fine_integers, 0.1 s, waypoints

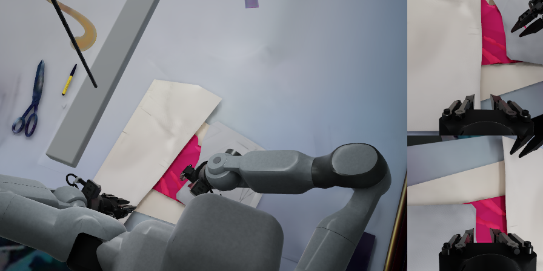R 294 146 75, 0 38 -93, 28 89 36, 32. L 167 281 73, 35 -35 -87, -28 -93 25, 32. Camera -33 -34 1542, 32 12 -94, 34 -94 0
29445,14610,7522,-4244,-30051,-5869,3163,16743,28124,7280,27505,-3280,5744,3153

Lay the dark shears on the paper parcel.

29876,10510,11522,-4199,-30062,-5845,3172,19131,33252,9280,27408,-3355,6003,5552
